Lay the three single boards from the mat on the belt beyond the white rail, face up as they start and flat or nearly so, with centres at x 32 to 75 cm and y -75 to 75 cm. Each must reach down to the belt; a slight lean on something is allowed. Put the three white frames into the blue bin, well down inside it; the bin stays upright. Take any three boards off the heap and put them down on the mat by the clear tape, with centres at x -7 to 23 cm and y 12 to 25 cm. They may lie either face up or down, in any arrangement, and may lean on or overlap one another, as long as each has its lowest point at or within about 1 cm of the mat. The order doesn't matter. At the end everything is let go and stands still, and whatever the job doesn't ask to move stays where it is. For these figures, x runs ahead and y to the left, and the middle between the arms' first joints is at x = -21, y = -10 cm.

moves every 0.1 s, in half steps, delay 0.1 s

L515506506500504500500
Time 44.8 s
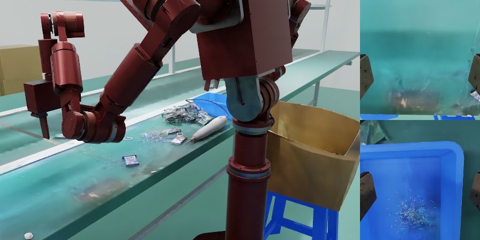C518 R535583636482598510559502581074e592567619 L414578470500600500555500584074e441560433

L532510509500508500500
L568520520500522500474
L596530532500536500474e538520486
L615538538500550498492e540520480
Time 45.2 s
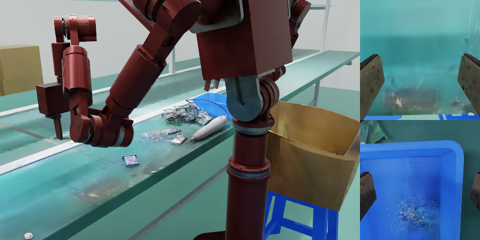C518 R535583636482598510559502581074e592567619 L426582475499600500567500574051e446563433

L625542538500560500500
L623544538502554500500
L619542537500548498500
L591546525500534498500
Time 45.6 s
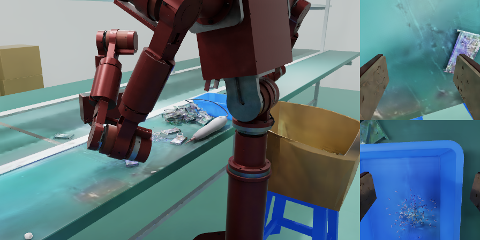C518 R535583636482598510559502581074e592567619 L452592483499600500591501541050e455567430

L563550517500520500500
L534540509500510500500
L514528502
L506514499
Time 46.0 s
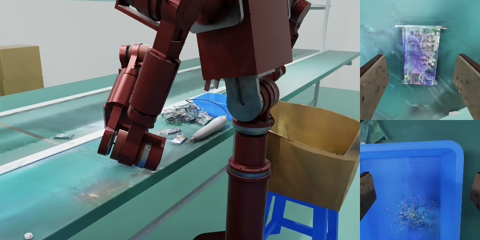C518 R535583636482598510559502581074e592567619 L460600486499600501594500533049e460569428

L504502497
hold
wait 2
L502512500500502500500
L500528498500506500500
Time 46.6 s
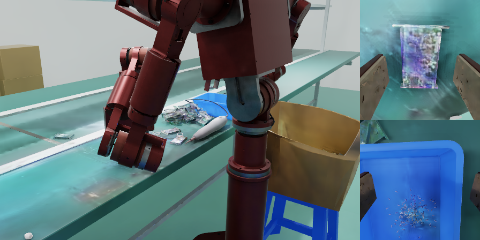C518 R535583636482598510559502581074e592567619 L461602486499600501595500532049e460569426

L499528496
L499522496
L500512498500500500476e516506496
L500502500500500500476e514506502
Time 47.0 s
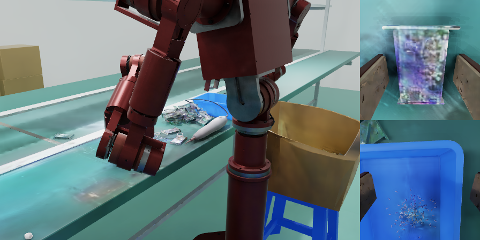C518 R535583636482598510559502581074e592567619 L460607485499600501595501530034e461569423

L502500500500500498492
L502500500500500498492
L502500500500500500492
hold
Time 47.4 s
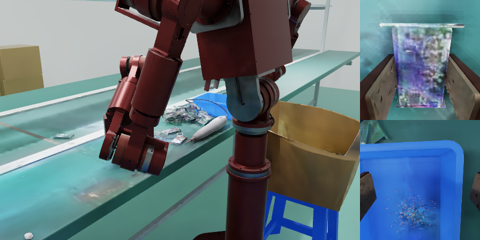C518 R535583636482598510559502581074e592567619 L460607485499600500595500530034e462569424

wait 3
L498484500
L496468501
L463454510
L432444518
L397464527e445478540
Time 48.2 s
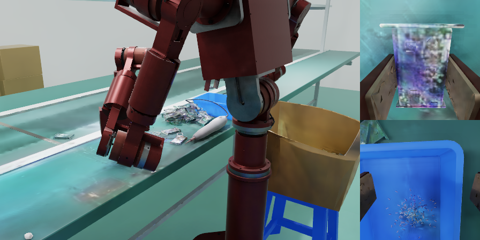C518 R535583636482598510559502581074e592567619 L453598486500600500595500530034e456567429

L375490531e437472525
L369498531
L367498530
L367496532
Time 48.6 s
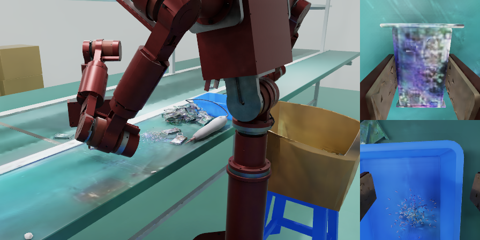C518 R535583636482598510559502581074e592567619 L426597493500600500596500530034e443560435

L365496532
L365498532
L369496531
L369498531
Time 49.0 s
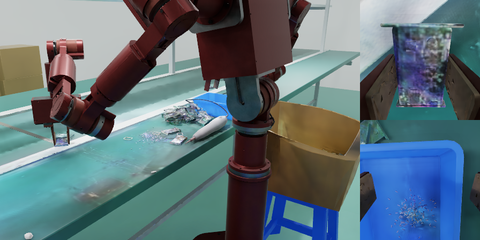C518 R535583636482598510559502581074e592567619 L397597500500600500595500530034e429548442

L369496531
L382508525
L399514527
L442532515
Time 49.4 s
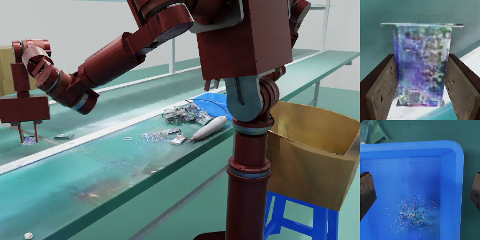C518 R535583636482598510559502581074e592567619 L371599504500600500595500530034e421536452

L482546505
L498536502
L500524500
L500512500500500500515
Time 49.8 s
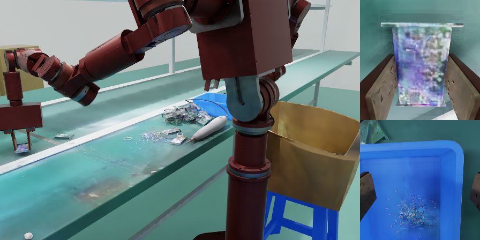C518 R535583636482598510559502581074e592567619 L369606506500600500595500531034e421533457

L500504500500500500515
L500500500500500500505
hold
hold
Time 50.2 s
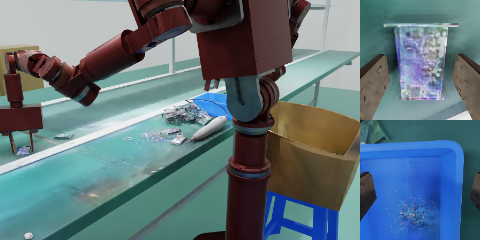C518 R535583636482598510559502581074e592567619 L369607506500600500595500531048e421533457

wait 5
L500486500
L502470502
L527446506500502500500
L552426509500504500500
L589454513500512500500
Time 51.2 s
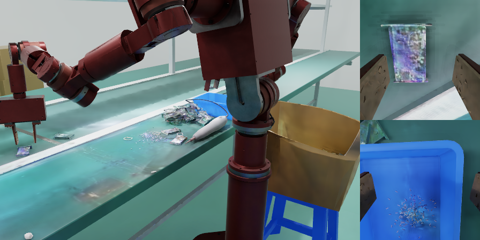C518 R535583636482598510559502581074e592567619 L375596508500600500596500529048e422536454

L620484521500516500500
L632500517498518500500
L632502521500520500500
L632504521500522498500
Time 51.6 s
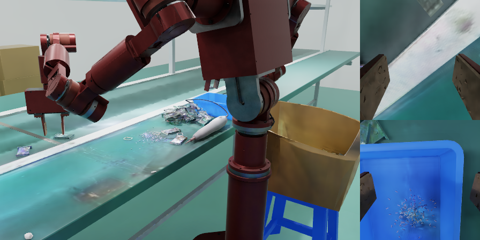C518 R535583636482598510559502581074e592567619 L401593512499600500599501517048e429545451

L632504521500522498500
L633502523500522500500
L635502523500524500500
L632502521500526500500
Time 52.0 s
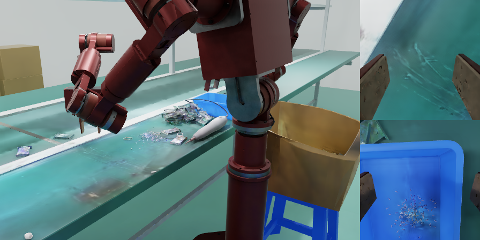C518 R535583636482598510559502581074e592567619 L430594517500600500600500499048e440553455

L635500523500526500500
L633500523500524500500
L633500523500522500500
L637500522500522500500
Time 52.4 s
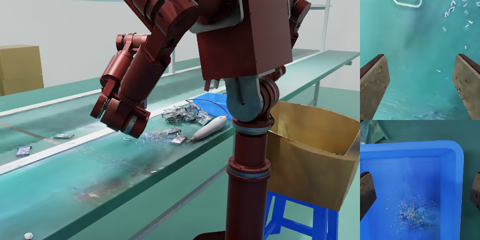C518 R535583636482598510559502581074e592567619 L459594522499600500598501481048e453558462

L635500523500520498500
L629502521500516498500e548496539
L620504521500514500500e542492538
L589522515500512500500
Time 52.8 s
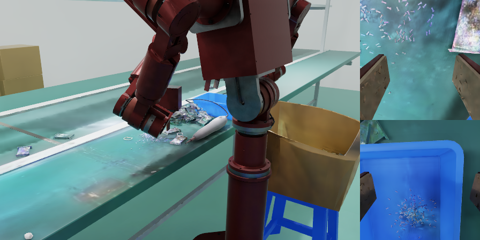C518 R535583636482598510559502581074e592567619 L486595526499600500595501469048e464559469

L564536511500508500500
L533534505
L512526502e484496498
L504514501e480494499
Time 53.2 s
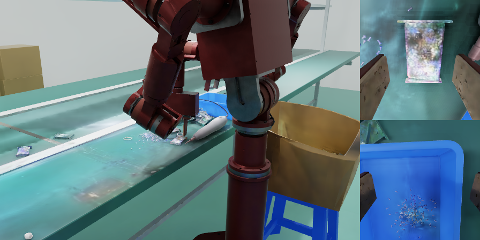C518 R535583636482598510559502581074e592567619 L496601528500600500594500465048e469559471

L498504500
hold
hold
L504512501
L507524503500502500500
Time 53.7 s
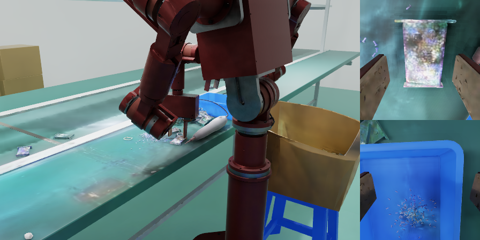C518 R535583636482598510559502581074e592567619 L496603528500600500594500466048e467559470

L504522501
L502520498
L500510500500500500477e482496499
L500502500500500500477e482492503
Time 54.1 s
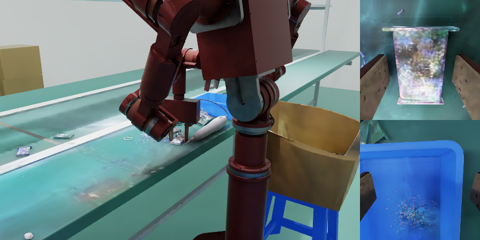C518 R535583636482598510559502581074e592567619 L497607528500600500594500465034e467559470

L500500500500500500492
L500500500500500500492
L500500500500500500492
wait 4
L498484500
L494466499
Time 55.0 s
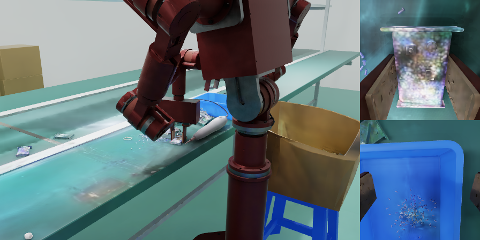C518 R535583636482598510559502581074e592567619 L496606528500600500594500465034e464557470

L457452498
L419444498
L386468495e410472481
L364494494e400470464
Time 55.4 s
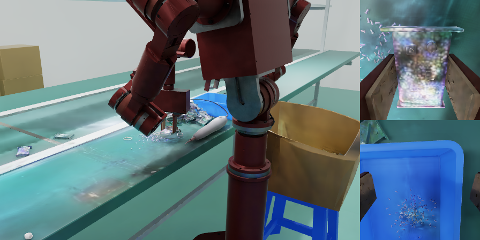C518 R535583636482598510559502581074e592567619 L482597528500600500593500464034e455554469

L355500493
L357500493
L355498491
L357498493
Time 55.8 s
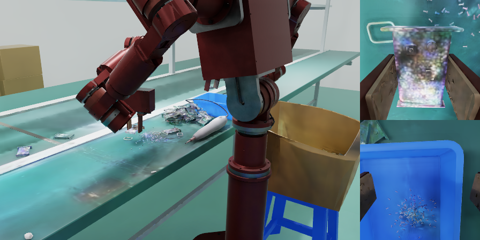C518 R535583636482598510559502581074e592567619 L451597526500600500593500464034e438547461

L357500493
L357500493
L357498491
L357498493
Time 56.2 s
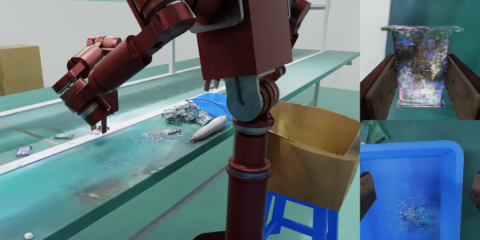C518 R535583636482598510559502581074e592567619 L420597524500600500593500464034e426539457

L355498493
L359498492
L372506495
L382512497
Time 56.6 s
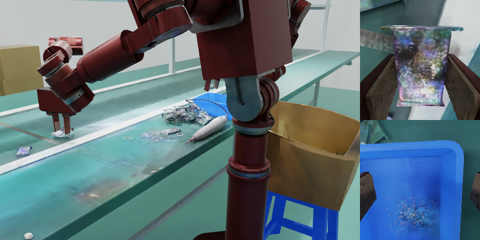C518 R535583636482598510559502581074e592567619 L389598522500600499594500465034e421530459

L433532500
L476550500
L496542499
L500526498
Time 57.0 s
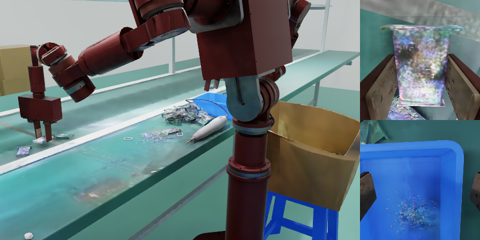C518 R535583636482598510559502581074e592567619 L379605522499600500594500466034e421527464

L500512500500500500515
L500502500500500500515
L500500500500500500505
hold
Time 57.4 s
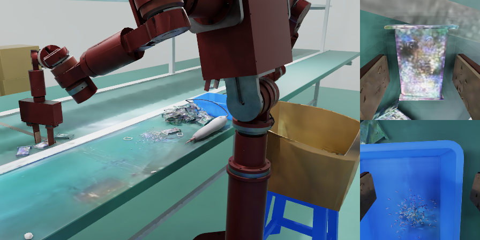C518 R535583636482598510559502581074e592567619 L380607522499600500594500465048e422527465

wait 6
L500486500
L502472502
L523448505502502500500
L544428510
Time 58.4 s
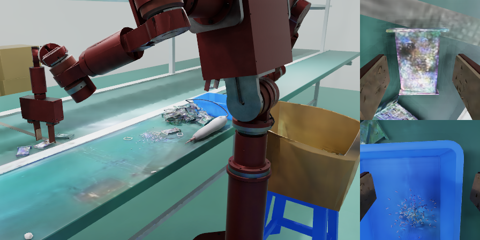C518 R535583636482598510559502581074e592567619 L383600523500600500593500464048e421528463

L580454521502510498500
L614480530504516497500
L626496530503518495500
L628500532503522495500
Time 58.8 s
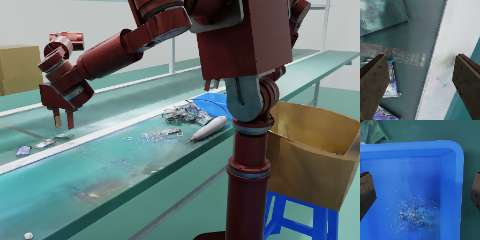C518 R535583636482598510559502581074e592567619 L404593529502600503590500456048e422531460

L624502532505522495500
L624502532505522495500
L626500532505524495500
L626500534507524495500e545532528
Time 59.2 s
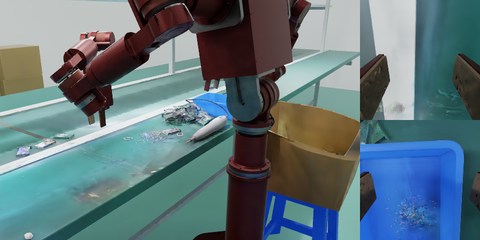C518 R535583636482598510559502581074e592567619 L431593536506600506581499441048e429538463

L626502534505522495500e549530533
L630502533505522495500
L628500534506522497500
L628500534506522497500
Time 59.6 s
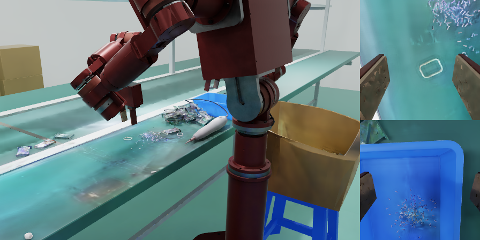C518 R535583636482598510559502581074e592567619 L458594544510599509570499428048e439543470

L620502531505518495500
L612504530503514495500
L584520522502508498500
L563534515502506500500e521498517
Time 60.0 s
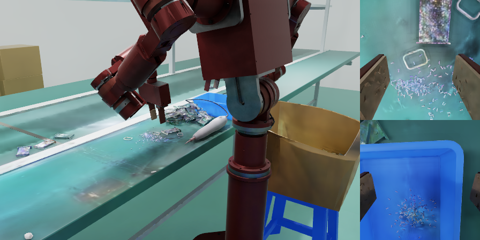C518 R535583636482598510559502581074e592567619 L482595550514598511561500421048e448544478

L531532507e501494508
L508524503
L500512500
hold
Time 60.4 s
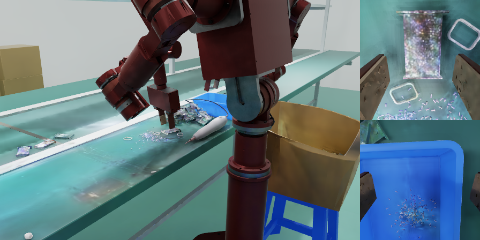C518 R535583636482598510559502581074e592567619 L486601551514598511560500420048e450544479

hold
hold
L507514503
L513526504
L510526502
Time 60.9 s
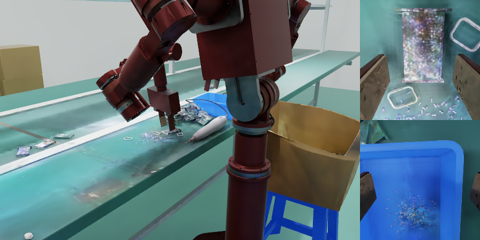C518 R535583636482598510559502581074e592567619 L487604551514598511560500420048e451545479

L502522500
L500514500500500500478e490494499
L500504500500500500477e488490504
L498500500500500500492
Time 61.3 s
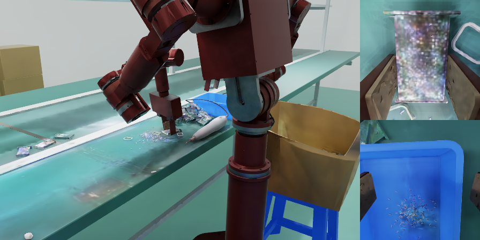C518 R535583636482598510559502581074e592567619 L488607552514598511560500420034e451545479

L500500500500500500492
L500500500500500500492
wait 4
L498484500
L496468501
L460452504500492500490
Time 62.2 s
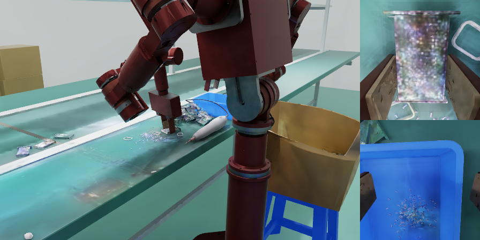C518 R535583636482598510559502581074e592567619 L487604552514598511560500420034e448543479

L424444505500486500490
L390468508500474500490e443468484
L368492511500464500490e444472476
L360498509500458502490
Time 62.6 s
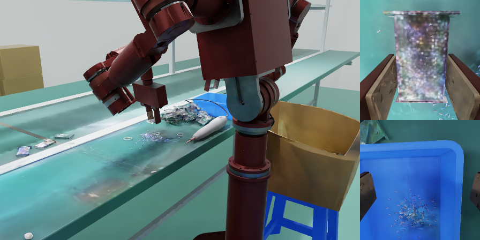C518 R535583636482598510559502581074e592567619 L466596553512598513574500432034e440538477

L362498510500454500490
L362500510500454500490
L364500510500454500490
L360498511500456500490
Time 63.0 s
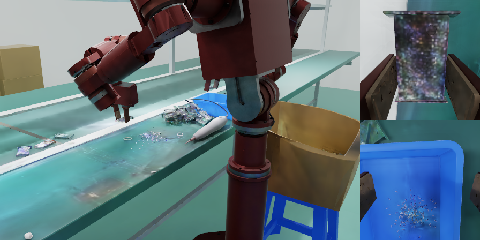C518 R535583636482598510559502581074e592567619 L436597555507598516593500462034e433534474

L362498510500460500490
L376508508500468500490
L390518508500476500490
L440534507500488500490
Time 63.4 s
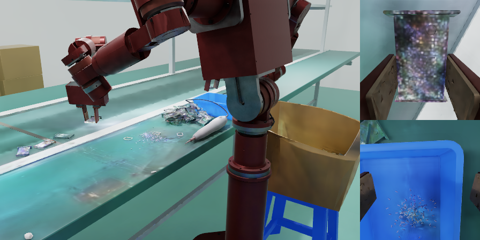C518 R535583636482598510559502581074e592567619 L408599556502598517599500487034e430528476

L482550501
L500542500
L500524500
L500512500500500500516
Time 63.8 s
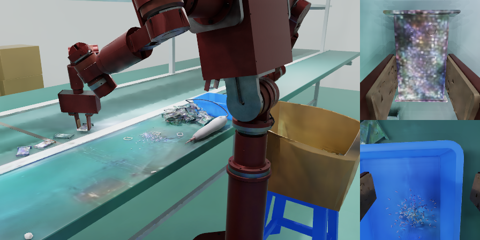C518 R535583636482598510559502581074e592567619 L405606557502598518599501488034e433527479

L500504500500500500516
L500500500500500500505
hold
hold
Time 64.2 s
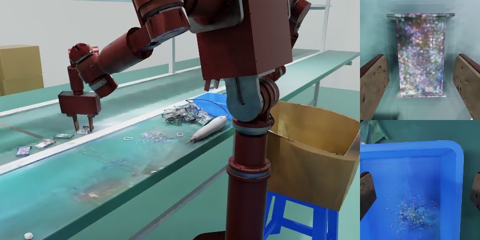C518 R535583636482598510559502581074e592567619 L405606557502598518599501488049e433527479

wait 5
L500486500
L500470500
L500438500
L498408500
L526396510504504499525
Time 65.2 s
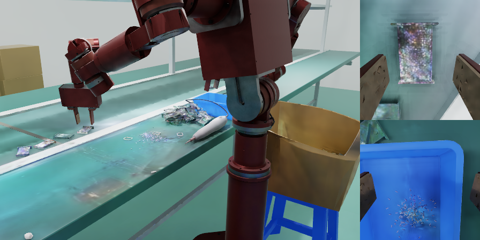C518 R535583636482598510559502581074e592567619 L406594557502598517599500488049e430525478

L557400518506510497525
L592438531515524492506
L617476541525534488500
L627494542528540486500
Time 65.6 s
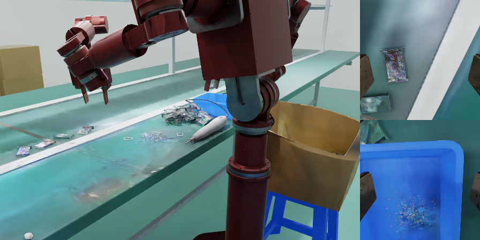C518 R535583636482598510559502581074e592567619 L425580564511596527596497472074e428524476

L625496540528544486500
L627496540528544484500
L630494544530544483500
L619496539526538486500
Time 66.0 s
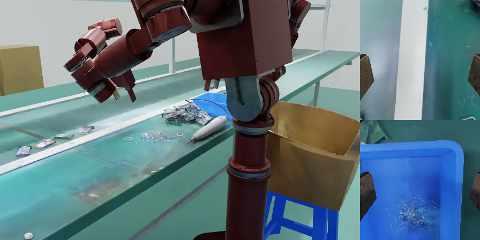C518 R535583636482598510559502581074e592567619 L451579573533585540580498440074e433532475

L617496537522532487500
L593496531517524489500
L574496523511516492500
L551498515505510495500
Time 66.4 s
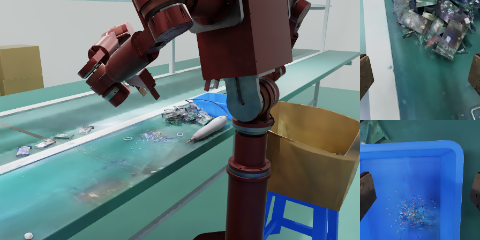C518 R535583636482598510559502581074e592567619 L472578580547577544567501426074e439536478

L532500509504506497500e497490505
L515500504e490490499
hold
hold
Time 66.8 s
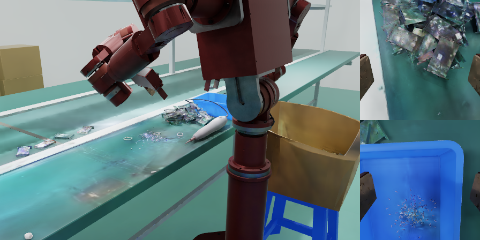C518 R535583636482598510559502581074e592567619 L477578582549575543565501424074e440536480

hold
L510500499
L522502497
L536506495
L546508493
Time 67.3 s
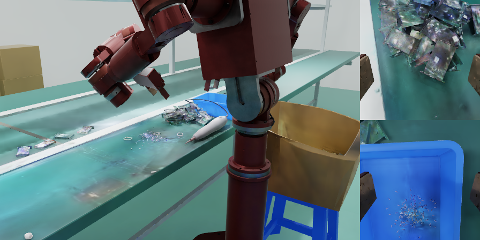C518 R535583636482598510559502581074e592567619 L481579581549575544565501424074e440536479

L536506495e497500496
L522504497e490492498
L506502499
hold
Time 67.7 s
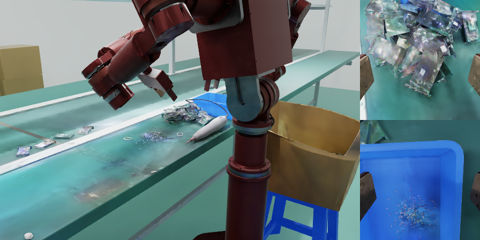C518 R535583636482598510559502581074e592567619 L487580580550575543565501424074e441537479

hold
hold
L500512498501504506483
L497524496501512510483
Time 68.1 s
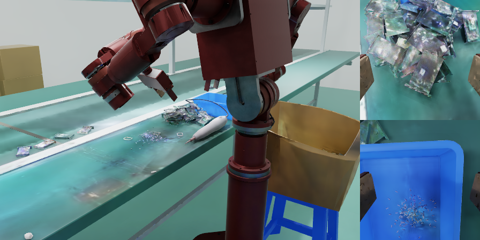C518 R535583636482598510559502581074e592567619 L487581580549576543564502423063e441536480

L495540495503528518494
L495550495506538525500
L495546495505536523500
L495546495503534522500e508476525
